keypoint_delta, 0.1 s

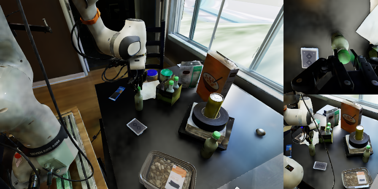R -29 476 598, -1 100 0, 65 0 76, 30. Camera 627, -1 65 76, 100 2 0

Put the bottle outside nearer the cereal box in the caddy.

R499495500519499522480499477
